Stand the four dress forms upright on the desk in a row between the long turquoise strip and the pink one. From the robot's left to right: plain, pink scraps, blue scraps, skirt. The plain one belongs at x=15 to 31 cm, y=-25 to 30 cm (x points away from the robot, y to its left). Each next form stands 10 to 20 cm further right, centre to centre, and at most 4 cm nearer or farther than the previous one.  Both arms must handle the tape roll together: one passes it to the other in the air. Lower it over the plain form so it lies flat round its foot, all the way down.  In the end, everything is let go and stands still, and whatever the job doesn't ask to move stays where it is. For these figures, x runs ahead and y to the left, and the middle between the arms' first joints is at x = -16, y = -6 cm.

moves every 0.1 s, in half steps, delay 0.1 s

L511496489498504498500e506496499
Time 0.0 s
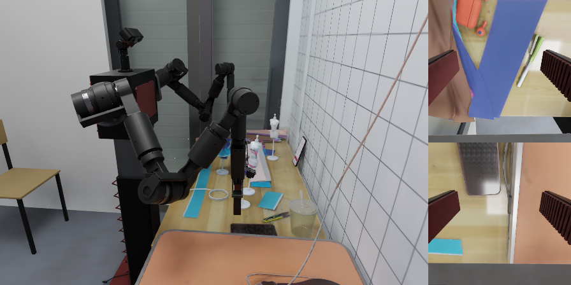C520 R519632444502600500490500400087e471602424 L526632671502600499494499400087e490605701

L541486466495516494500e522482498
L577470429489530489500e543464491
L606452400484540482500e557446486
L624434380483546476500e567430485
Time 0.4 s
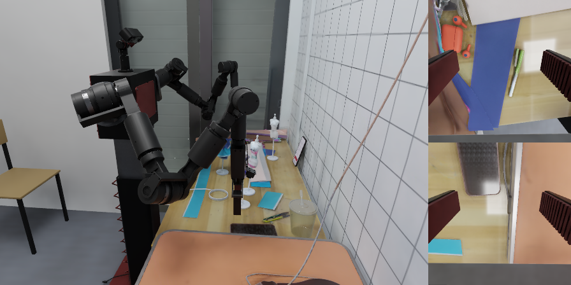C520 R519632444502600500490500400087e471602424 L540627656509599490471493405087e498598699

L631416371483548472500e569418483
L633400373482548468500e565410485
L631392386484542467500e555408488
L621388405484534467500e545410489
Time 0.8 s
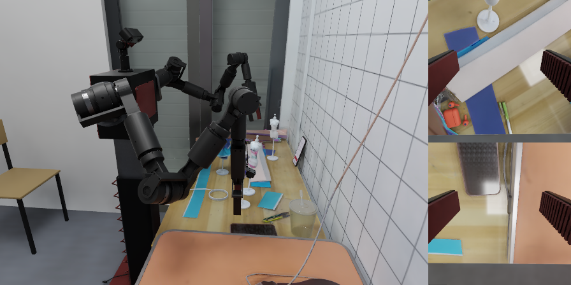C520 R519632444502600500490500400087e471602424 L567607627524593471435493424087e510582695

L605394426487526469500e532424495
L581414451490516477500e522440498
L550446479495508487500e512462499
L522478498e504486502
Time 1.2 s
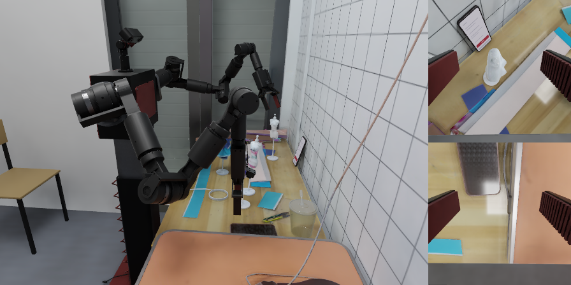C520 R519632444502600500490500400087e471602424 L583589614534585459423500436087e515570693

L509496507
L505502510
L503502508
L503502508
L505502510
L503502506
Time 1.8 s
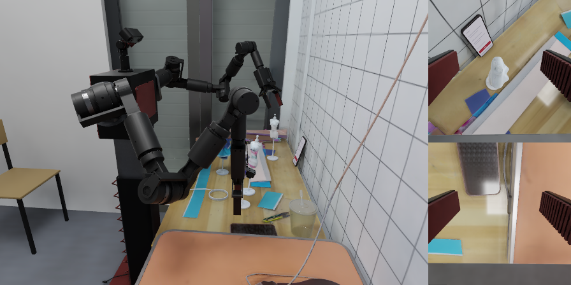C520 R519632444502600500490500400087e471602424 L584589614534585459423500436087e516569693

hold
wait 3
L500522502e493510511
L498562502e479528530
L494572503e476530535
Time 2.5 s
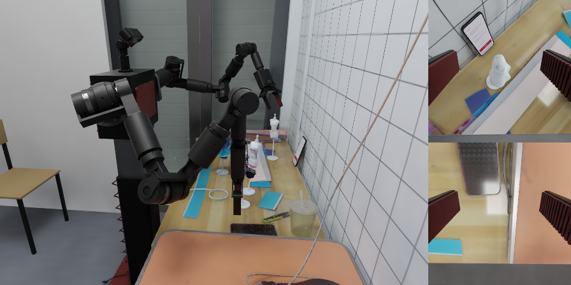C520 R519632444502600500490500400087e471602424 L584594615534585459424500435087e515570695

L494542505e486516520
L498512502
hold
hold
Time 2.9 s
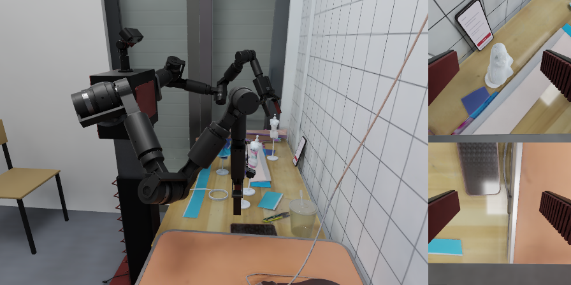C520 R519632444502600500490500400087e471602424 L583600615534585460424500435087e512573699

hold
L500500500500500500460
L500500500500500500460
L500500500500500500460
L500500500500500500460
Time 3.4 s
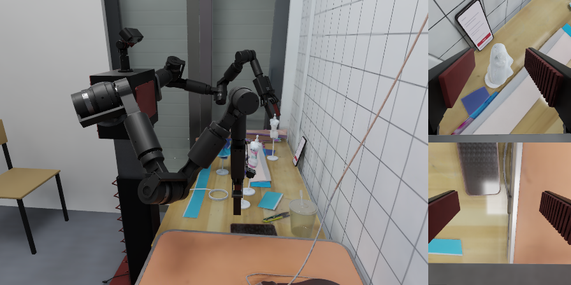C520 R519632444502600500490500400087e471602424 L583600615534585460424500435038e512573699

L500500500500500500462
L500500500500500500477
L500500500500500500488
L500500500500500500488
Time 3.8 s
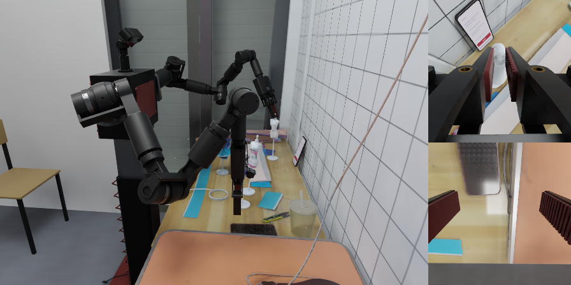C520 R519632444502600500490500400087e471602424 L583600615534585460424500435013e513572698

L500500500500500500488
L500458498
L500416498
L504436496
L502478498
hold
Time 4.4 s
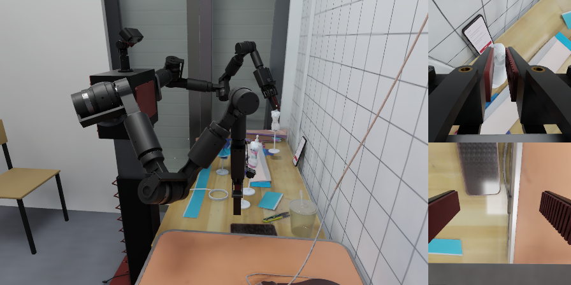C520 R519632444502600500490500400087e471602424 L583589615535585459424500435013e515567695

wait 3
L466504480500512502490e501508492
L373514439501550508490e501530476
L272518414501592512490e499552456
L217514430499616508490e496568440
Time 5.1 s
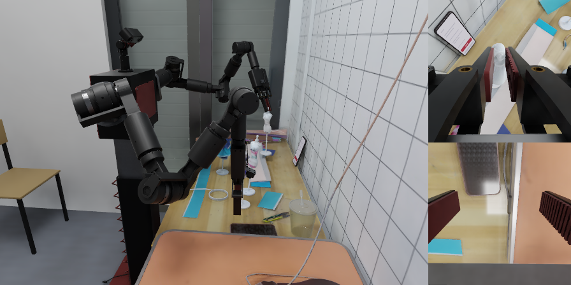C520 R519632444502600500490500400087e471602424 L558591605514587452406497467013e515573691

L222506473494620501490e489574437
L278504510491602495490e484564445
L367504520493564495490e488542465
L449502509498526498490e494516485
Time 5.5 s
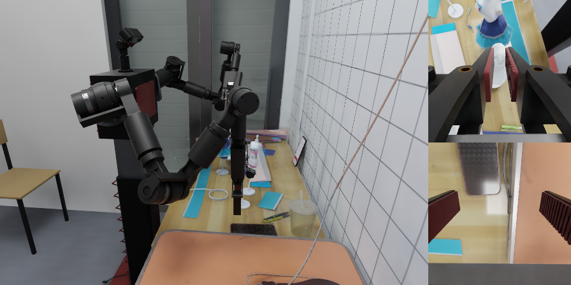C520 R519632444502600500490500400087e471602424 L512593605480585452408500539013e513584682

L490502501
hold
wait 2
L502510498
L504522496
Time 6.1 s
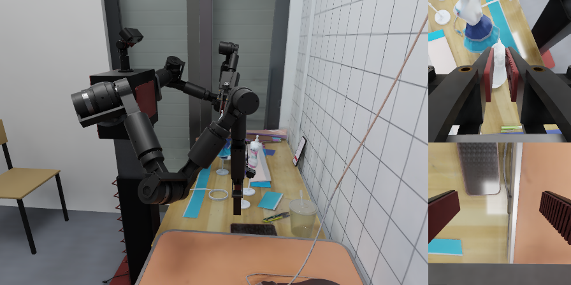C520 R519632444502600500490500400087e471602424 L511594605478585452409500541013e512586681

L506528495498498500490
L504524498
L500518500
L500516500
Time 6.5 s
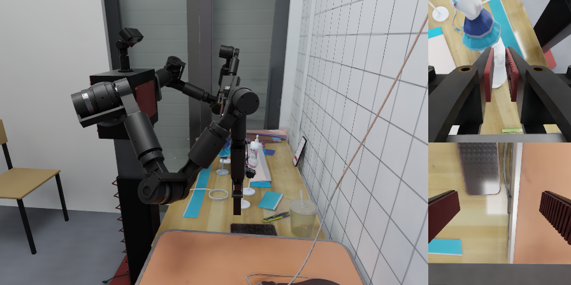C520 R519632444502600500490500400087e471602424 L511598604479585452409500541013e510589682

L500508498500500500528
L500502500500500500528
L500500500500500500524
L500500500500500500507
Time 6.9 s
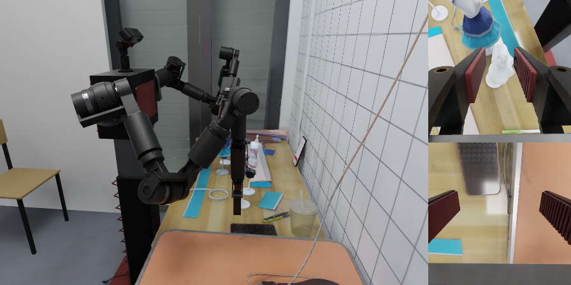C520 R519632444502600500490500400087e471602424 L511600604478585452409500541039e510590682

hold
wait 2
L500476500
L500452500
L502444500500500498506
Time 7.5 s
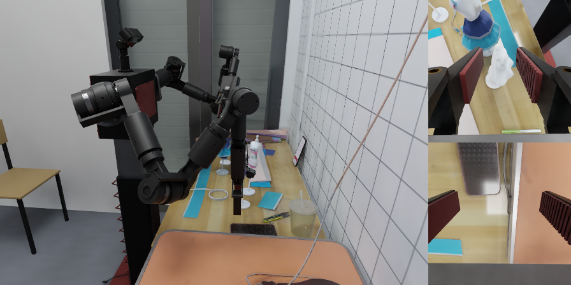C520 R519632444502600500490500400087e471602424 L511595604478585451409500541039e512587680

L502442500500500498506
L500466500500502500505
L502490500
hold
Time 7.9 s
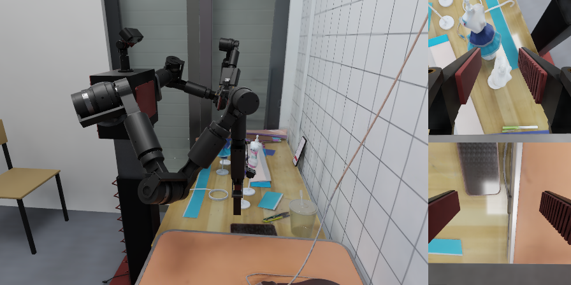C520 R519632444502600500490500400087e471602424 L511588603478585451409500541043e515581678

hold
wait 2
R494510523500486502500e499506508
R474534579505452508500e495520531
R447558642511414511500e492534555
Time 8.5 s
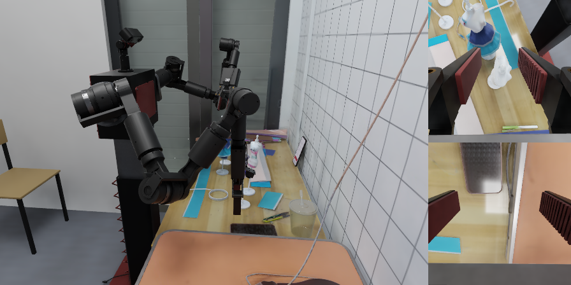C520 R516635451499600501506501400087e470604427 L511588604478585452409500541043e515581678

R417564686515390512500e488540572
R396554690519388512500e486538576
R397538662519402508500e487530568
R428520602513438505500e491518545
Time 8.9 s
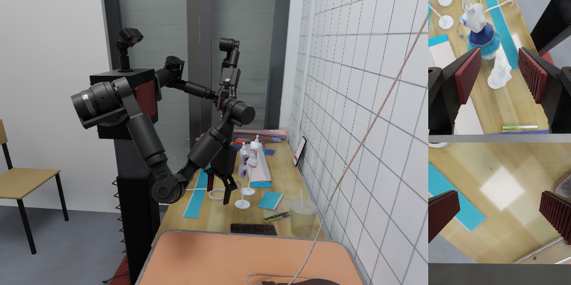C520 R497647487487599509575516436087e468611439 L511588604478585452409500541043e515581678

R468506544504476504500e498506520
R493500511
hold
hold
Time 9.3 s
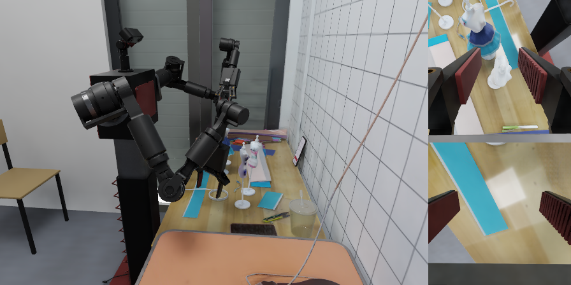C520 R493648493485598509581518445087e468612444 L511588604478585452409500541043e515581678

hold
R501502510502490498500e502498504
R504508538501466492500e512494517
R507512568498442484500e522486534
R507514586496426480500e529480543
R505516586496422480500e531476543
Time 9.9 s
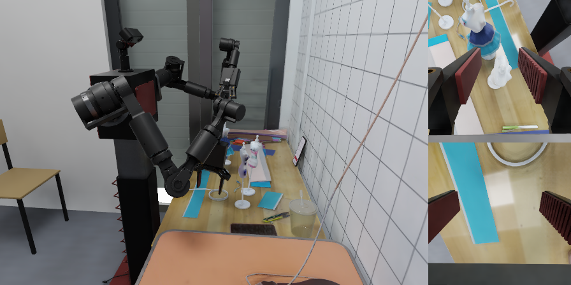C520 R495650505492600504598509481087e471610448 L511588604478585452409500541043e515581678

R503514570494432483500e524478536
R501508544495456487500e517484524
R500502518497484494500e507494511
hold
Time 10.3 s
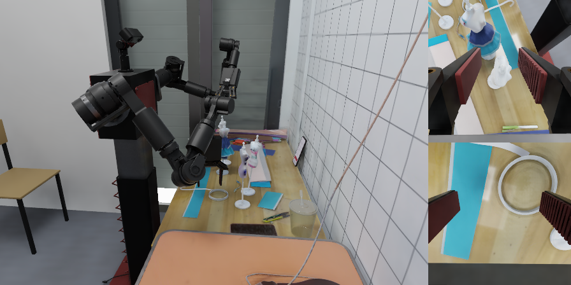C520 R495652515500600500599500515087e475607454 L511588604478585452409500541043e515581678

hold
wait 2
R500516504e492508497
R501546508e477520494
R499554506e473522493
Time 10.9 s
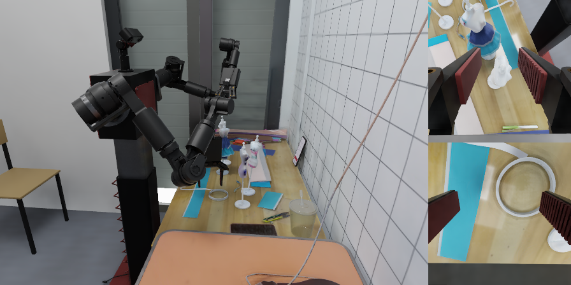C520 R496656516501600500599499515087e474608454 L511588604478585452409500541043e515581678

R498530500e485512496
R498508500
hold
hold
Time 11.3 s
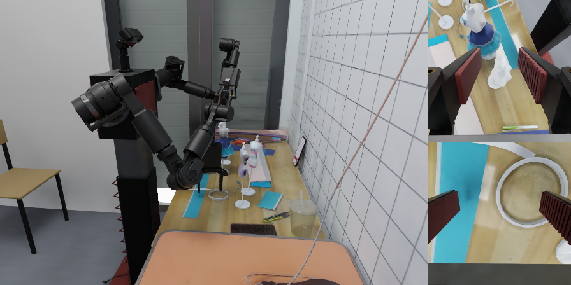C520 R495660516500600499599500515087e471610453 L511588604478585452409500541043e515581678

hold
R500500500500500500460
R500500500500500500460
R500500500500500500460
R500500500500500500479
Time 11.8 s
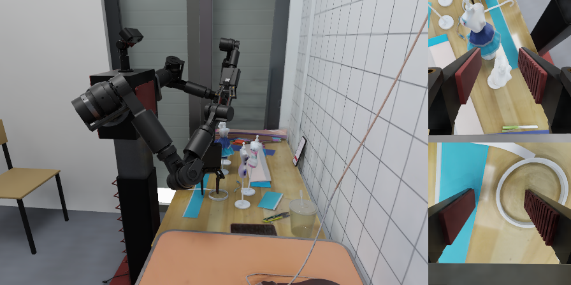C520 R495660516500600499599500515038e471610453 L511588604478585452409500541043e515581678

hold
hold
hold
hold
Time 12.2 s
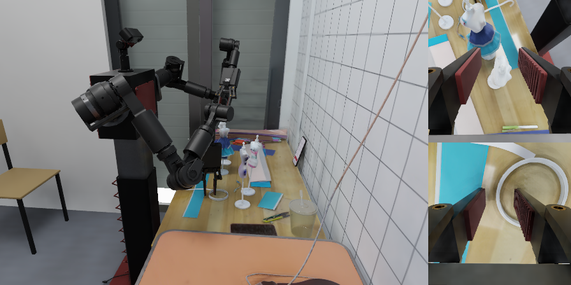C520 R495660516500600499599500515034e471610453 L511588604478585452409500541043e515581678

hold
R500508496500500500490
R499518494500500500490
R499518494500500500492
R500514496
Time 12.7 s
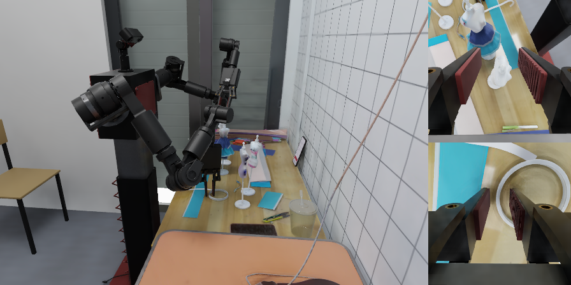C520 R495662516500600500599500515023e470610452 L511588604478585452409500541043e515581678

R500506498500500500477
R500502500500500500477e505494491
R498502498500498500488e505494491
hold
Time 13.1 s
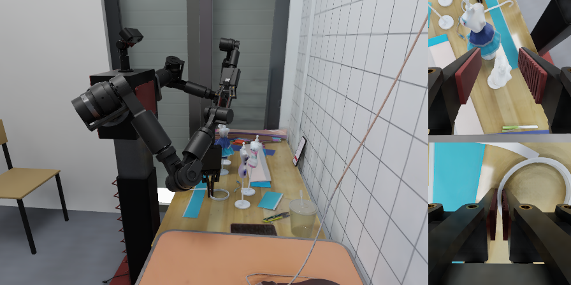C520 R496662517501600500599499515005e471610451 L511588604478585452409500541043e515581678

hold
hold
R498456500
R500410500
R504438502
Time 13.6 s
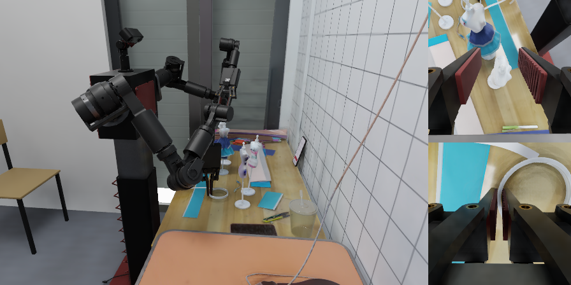C520 R495654515500600499599500515005e472609452 L511588604478585452409500541043e515581678

R502482504
hold
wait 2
R504492504500502500496e507494505
R518472514500504500496e524478518
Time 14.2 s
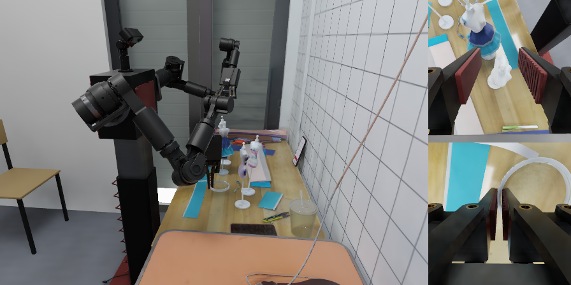C520 R496651516501600500599499515005e477604456 L511588604478585452409500541043e515581678

R531446529500506502496e544454532
R542418540500510502496e561428546
R549392549500512500496e568406557
R546370555500514498496e567386563
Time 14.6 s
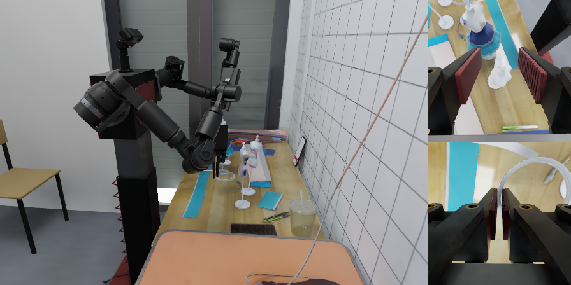C520 R504636524500600500600500507005e486591463 L511588604478585452409500541043e515581678

R538352556500514498496e559370566
R528344553500512498496e547364565
R515344549500512498496e533364561
R502352542500512498496e520370552
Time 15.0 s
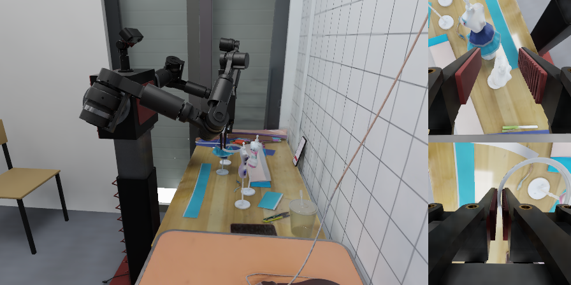C520 R510605534500600500600500495005e496567475 L511588604478585452409500541043e515581678

R493374533502510500496e508390541
R490404523502508500496e501416528
R494442515e498448518
R497476506e499478508
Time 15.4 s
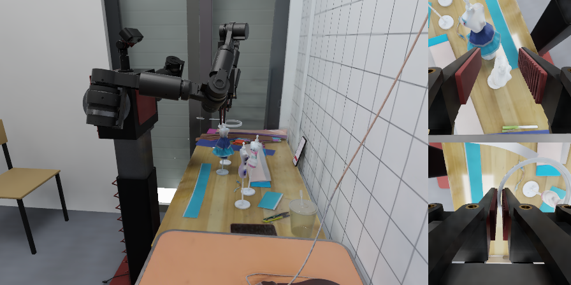C520 R509584540500600501599500489005e498549482 L511588604478585452409500541043e515581678

R498494500
hold
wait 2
L502494480496500502500e501500494
L509480431487500507500e503500474
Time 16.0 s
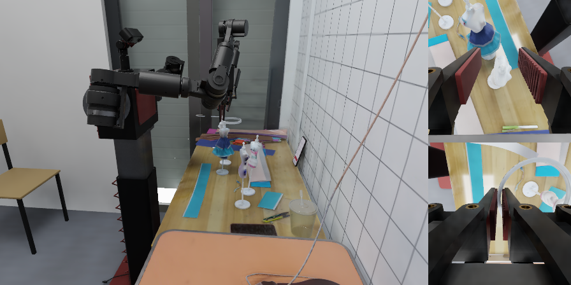C520 R508584540500600501599500489005e498547483 L511587603478584451409500541043e515581676

L521466373475500515500e505500449
L534458329468500518500e505498429
L546460308468498518500e501494419
L552470307471494513500e499490416
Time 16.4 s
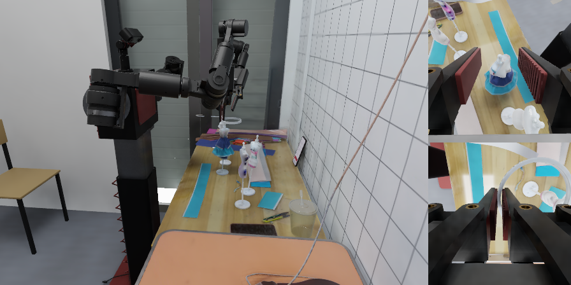C520 R508584540500600501599500489005e498547483 L519579570469569434409499541043e516580666

L552486328477492510500e496492422
L544496365483492506500e493492438
L525502417490494503500e496494462
L509502467e498496484
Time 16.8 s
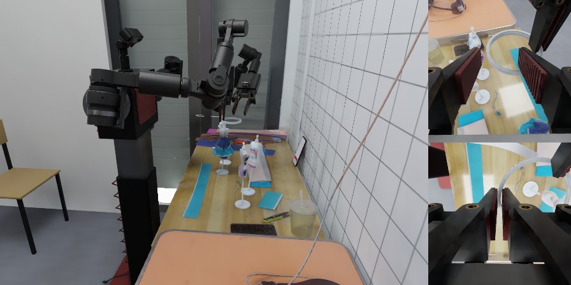C520 R508584540500600501599500489005e498547483 L527577541470557424407500536043e515579653

L501500494
hold
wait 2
L504504496500502500496
L505508491
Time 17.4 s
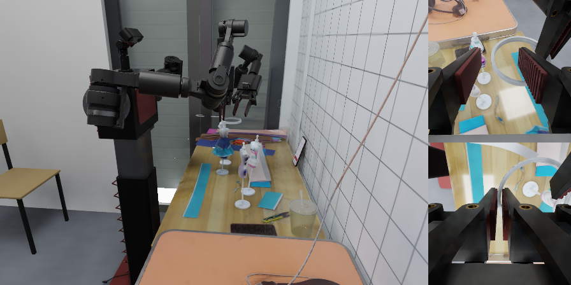C520 R508584540500600501599500489005e498547483 L528578540470557424407500537043e515579652

L505508489
L505506489
L505506489
L503504494
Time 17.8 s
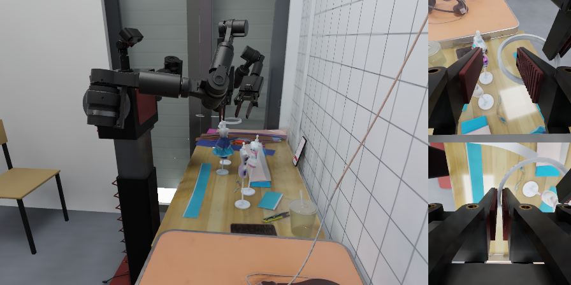C520 R508584540500600501599500489005e498547483 L530579538470557424407500537040e515578651

L501504494500500500489
L497504494500500498489
L497504494500500500493
L497504494
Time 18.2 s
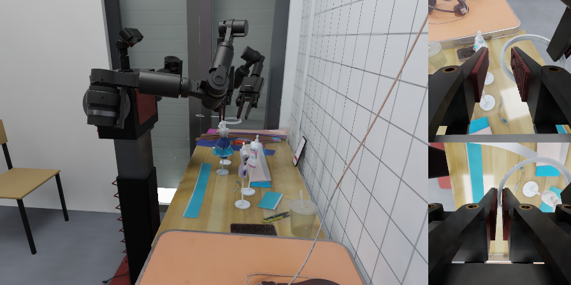C520 R508584540500600501599500489005e498547483 L529579537470557424407500537026e515578650

L497504494
L497504494
L497504494
L498502496
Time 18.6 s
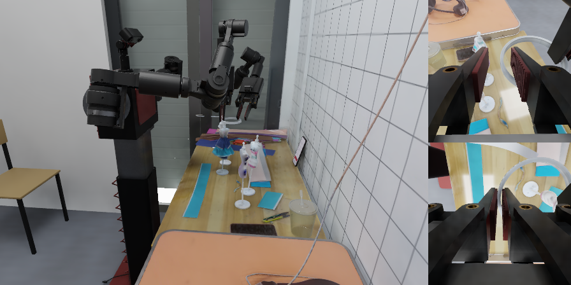C520 R508584540500600501599500489005e498547483 L529580536470557424407500537026e515579649

L498502496
L500504496
L500504496
L498502496
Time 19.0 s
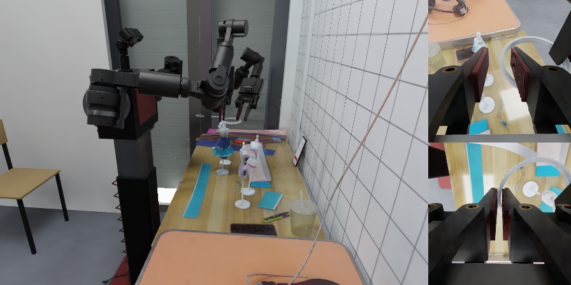C520 R508584540500600501599500489005e498547483 L529581535470557424407500537026e514579649

L498502496
L498504496
L498504496
L498504496
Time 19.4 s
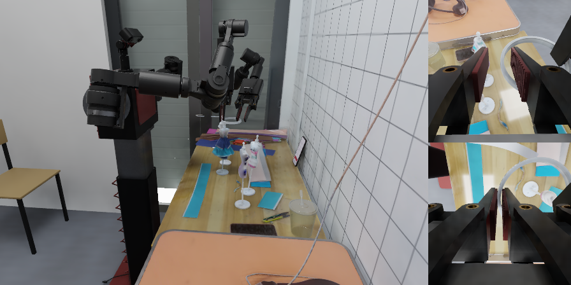C520 R508584540500600501599500489005e498547483 L528581534470557424407500537026e514579649

hold
L500500498500500500474
L500500500500500500474
L500500500500500500485
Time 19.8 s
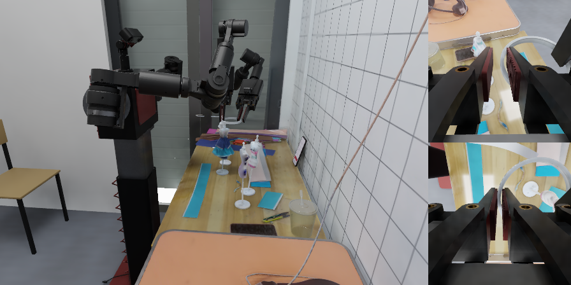C520 R508584539500600501599500488005e498547483 L528582534469557424407500537004e514579648

hold
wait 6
R500500500500500500520
R500500502500500498520
R500500500500502500516
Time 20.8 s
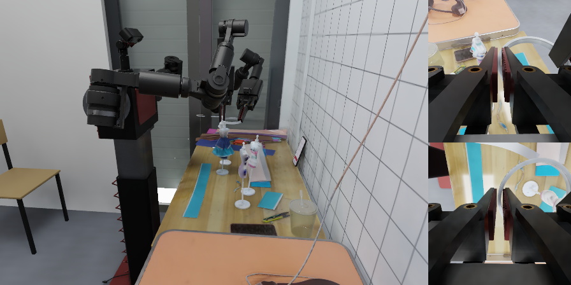C520 R508584540500600500599500489020e498547483 L528582533470557424407500537004e514580648

hold
hold
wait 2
R502474500
R502450498
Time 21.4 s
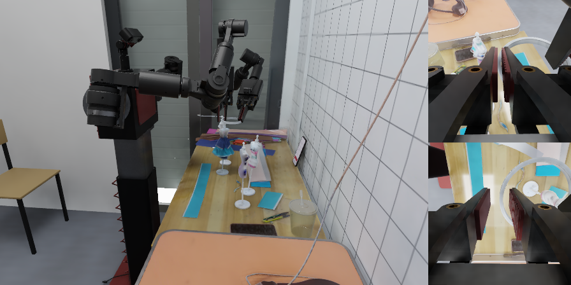C520 R508582539500600500599500488023e498544483 L528582533470557424407500537004e514580648

R519422488500500498508
R536406476500500498508e494400481
R549404465500502500516e491392469
R558406458500502500512
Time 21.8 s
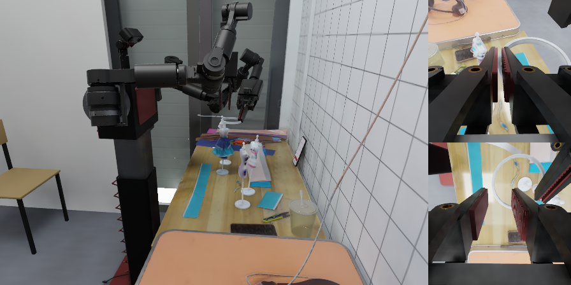C520 R514565535500600500600500491032e496530482 L528582533470557424407500537004e514580648

R549424465500504500513
R535444474500504500508
R519470486500502498505
R506490495
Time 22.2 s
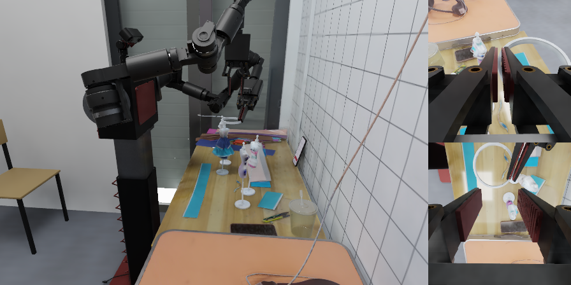C520 R522553529500600500599500489043e493516479 L528582533470557424407500537004e514580649

hold
hold
L503504532e500510520
L510512614499502506497e500532572
L511520712495506511497e492554632
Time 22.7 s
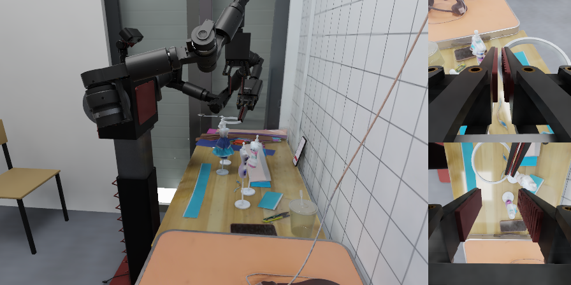C520 R522553529500600500599500489043e493516479 L528583543467556424408499538004e513583657

L501526777497506506497e474560672
L481530792500506498497e459548679
L466526751503506492497e452530656
L471518662505504493497e465512602
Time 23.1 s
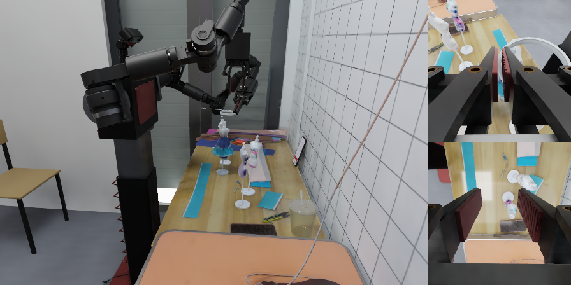C520 R522553529500600500599500489043e493516479 L525588600463556426410499544004e508592684

L487508566e484502542
L498502514
hold
hold
